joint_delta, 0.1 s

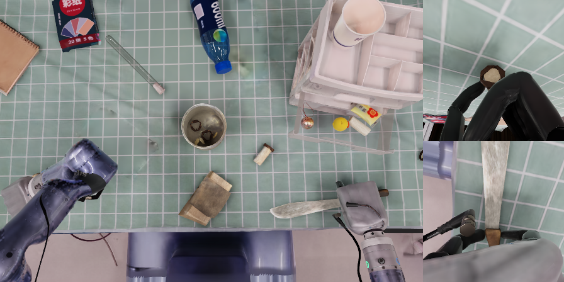R joints 21 -80 -11 -97 -58 72 -53, 296 -339 10, 0 0 -100, 97 23 0, 22, tips 2 96 116, -12 117 143, -13 78 80, -33 85 79, -50 86 72. L joints -66 -109 -38 -30 -55 98 30, 319 419 14, 47 22 -85, -46 89 -3, 21, tips 13 95 115, 35 116 141, 29 86 80, 43 86 70, 61 88 61. Camera 347 -27 801, 11 2 -99, 3 -100 -2

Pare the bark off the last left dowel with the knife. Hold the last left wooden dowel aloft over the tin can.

R500500500501499500500478 L507505502480503504492479
